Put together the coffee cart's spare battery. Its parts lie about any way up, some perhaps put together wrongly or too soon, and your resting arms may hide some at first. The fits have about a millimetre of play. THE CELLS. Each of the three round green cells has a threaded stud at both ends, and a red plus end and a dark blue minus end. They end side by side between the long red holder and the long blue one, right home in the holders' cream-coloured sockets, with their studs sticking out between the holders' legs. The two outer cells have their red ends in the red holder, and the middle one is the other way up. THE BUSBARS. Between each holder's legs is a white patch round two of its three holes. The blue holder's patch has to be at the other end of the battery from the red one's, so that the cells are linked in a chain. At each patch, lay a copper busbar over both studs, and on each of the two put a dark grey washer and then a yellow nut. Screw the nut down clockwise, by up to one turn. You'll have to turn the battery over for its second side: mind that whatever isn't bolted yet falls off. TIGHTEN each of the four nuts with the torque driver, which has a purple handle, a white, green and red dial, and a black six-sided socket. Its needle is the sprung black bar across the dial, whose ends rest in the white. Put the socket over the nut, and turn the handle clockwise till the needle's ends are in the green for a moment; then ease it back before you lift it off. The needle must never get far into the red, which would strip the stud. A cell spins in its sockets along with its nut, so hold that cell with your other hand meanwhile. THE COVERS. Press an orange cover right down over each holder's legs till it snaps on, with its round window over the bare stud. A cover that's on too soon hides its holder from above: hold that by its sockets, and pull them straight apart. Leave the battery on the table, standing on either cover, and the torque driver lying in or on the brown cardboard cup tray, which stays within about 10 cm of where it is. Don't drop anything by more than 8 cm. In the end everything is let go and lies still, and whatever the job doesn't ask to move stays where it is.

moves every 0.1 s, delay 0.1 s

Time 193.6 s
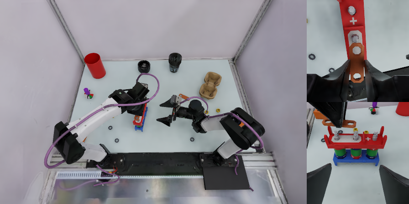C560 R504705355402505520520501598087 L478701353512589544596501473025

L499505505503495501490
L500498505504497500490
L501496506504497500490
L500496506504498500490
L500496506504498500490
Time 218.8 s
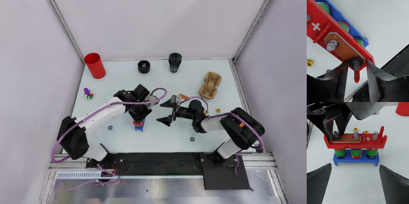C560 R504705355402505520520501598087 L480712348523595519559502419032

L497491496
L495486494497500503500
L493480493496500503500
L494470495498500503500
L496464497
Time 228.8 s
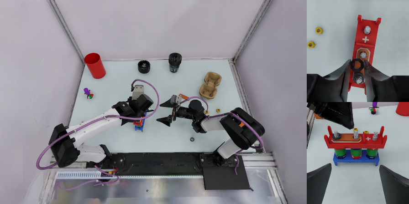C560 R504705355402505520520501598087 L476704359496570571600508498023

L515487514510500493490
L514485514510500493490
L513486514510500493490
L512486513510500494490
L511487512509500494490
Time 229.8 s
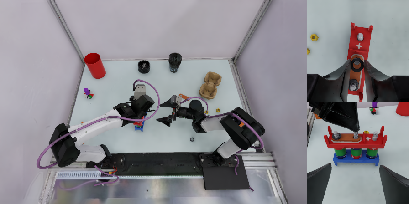C560 R504705355402505520520501598087 L480702362500565576600504497023

L500498500
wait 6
L501504500
L502507500499500499490
L502507500
L501510500
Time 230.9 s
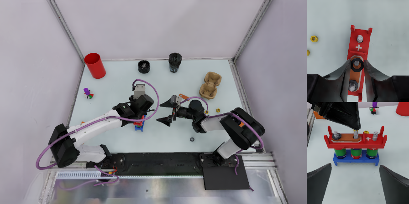C560 R504705355402505520520501598087 L480701362500564577600502497023

L501511500
L501512500498500500490
L501509500
L502506500
L502506500
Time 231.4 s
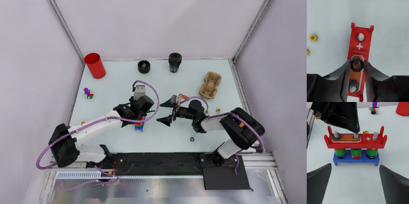C560 R504705355402505520520501598087 L479703362500564576600503497023

L502506500
L502506500
L502506500
L502505500
L502504500
L501502500
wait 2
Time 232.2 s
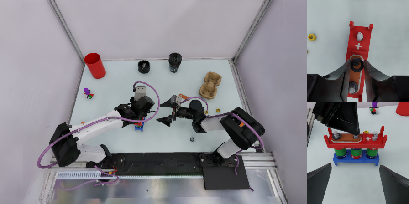C560 R504705355402505520520501598087 L480705362500565576600503497023

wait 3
L499499501
L498500502
L498500502
L498500502
L498500502
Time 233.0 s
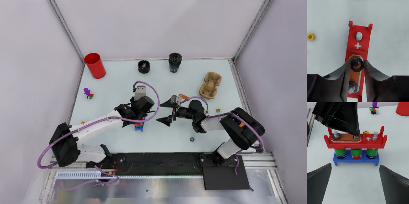C560 R504705355402505520520501598087 L480705362501566576600503497023

L498500501
hold
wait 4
L499499501
L499500501
hold
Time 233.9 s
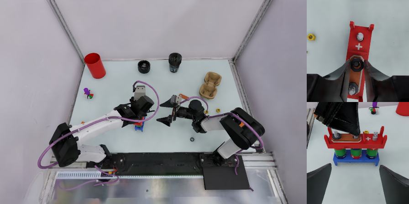C560 R504705355402505520520501598087 L479706362500566575600503497023

hold
hold
hold
L501503500
L501506500499500501490
L501507500
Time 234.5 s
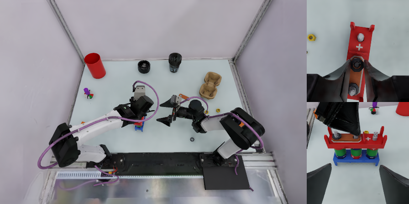C560 R504705355402505520520501598087 L479706362501565576600503497023

L501505500
L501505500
L501505500
L501504500
L501504500
L500504500
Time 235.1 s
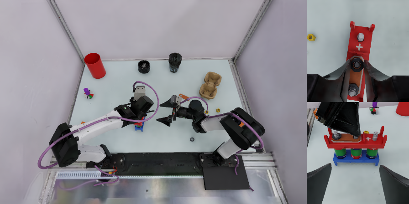C560 R504705355402505520520501598087 L479706363501566576600503497023

L500503500
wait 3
L501503501
L502505502
L501507501
L500508500
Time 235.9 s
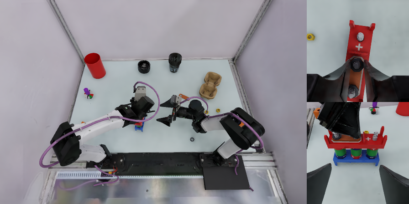C560 R504705355402505520520501598087 L480708363500566575600504497023

L499504499500500500514
L500501500500500500509
L501499501501500500507
hold
hold
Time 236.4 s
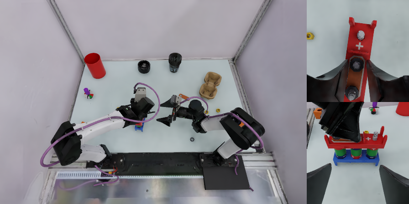C560 R504705355402505520520501598087 L479710362500567575600504497032

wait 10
L497496499499500501500
L496493498
L494487496498500503500
L492482494497500504500
L494469495498500502500
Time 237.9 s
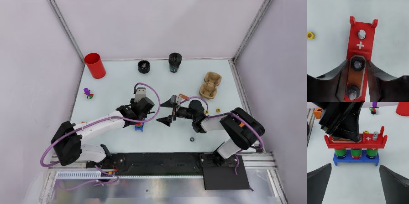C560 R504705355402505520520501598087 L479710362498567574600506497032

L496461497
L492457494498500503500
L488456490496500505500
L488441491497499505504
L489428494498499503500
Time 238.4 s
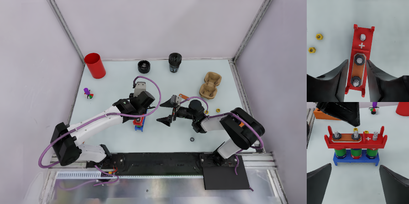C560 R504705355402505520520501598087 L478697362497568573600508497032

L488419520506491496509
L485421543513483491506
L470466552513477492507
L461505550511475494500
L457541537508478497500
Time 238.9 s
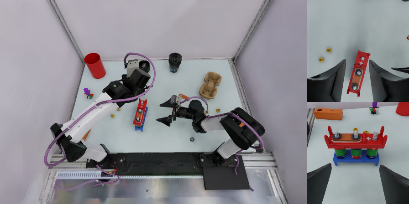C560 R504705355402505520520501598087 L474672374491559580599499512042

L459555530508480496500
L462554525510481494500
L463549524514482492500
L464546523516482491500
L464547522517482491500
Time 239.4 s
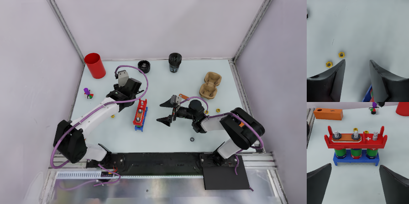C560 R504705355402505520520501598087 L455700381469558575593505535043

L467549516514484493500
L469553511510485495500
L475550503504489498500
L479544498501491499500
L489520501503494498500
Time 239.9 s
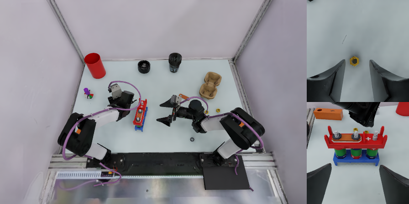C560 R504705355402505520520501598087 L441726380456556570586505550043

L495505505505496497500
L499495507506497496500
L499495506505497496500
L497497503503497497500
L497498501502497498500
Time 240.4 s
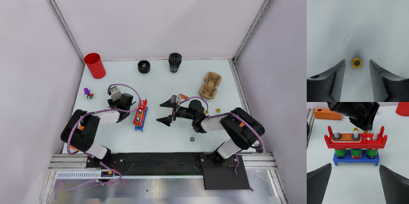C560 R504705355402505520520501598087 L440730381455555570585504552043

L498498501502497498500
L499498500
hold
hold
hold
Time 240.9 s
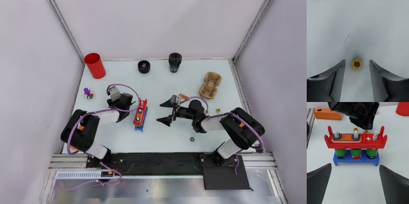C560 R504705355402505520520501598087 L439730381454555570584502554043

L501507503502498499500
L503513507504497498500
L503515507505496498500
L502518504502498499500
L502515501501499500500
